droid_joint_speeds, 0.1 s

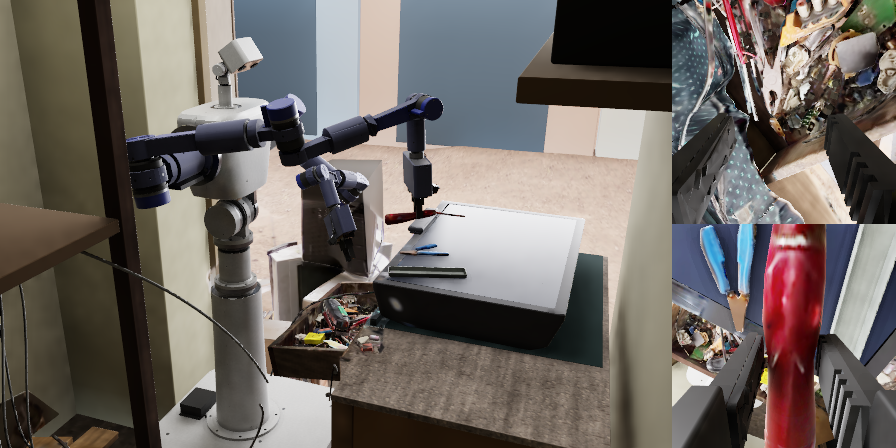R joints 9 97 13 -36 84 101 17, 597 -76 253, 6 3 -100, 43 -90 0, 22. L joints 45 69 -8 -129 -21 90 44, 343 118 14, 44 -33 -83, -53 65 -54, 38. Camera 953 -1676 813, -32 88 -34, 94 34 0

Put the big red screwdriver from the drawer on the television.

[-0.47, 0.09, 0.60, 0.14, -0.86, -0.07, -0.20, 0.90, 0.00, 0.00, 0.00, 0.00, 0.00, 0.00, 0.00, 0.53]
